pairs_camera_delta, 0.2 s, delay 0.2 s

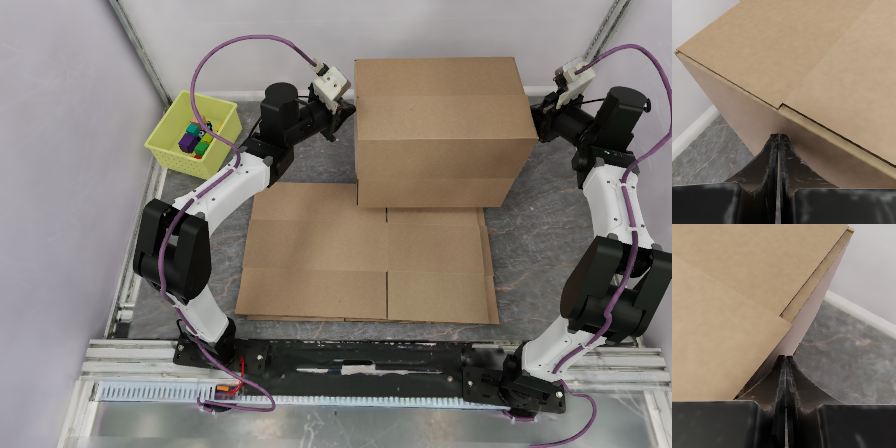R 391 -233 908, -48 -65 59, 85 -51 12, 0. L 31 -241 923, 77 -51 38, 62 74 -25, 0. Camera 977, -4 -47 -88

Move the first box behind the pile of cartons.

R: position x=-15 y=-24 z=+4 rotation rx=-0.4 ry=-8.1 rz=-8.5 | L: position x=+63 y=-11 z=+1 rotation rx=-0.3 ry=+4.5 rz=+4.8
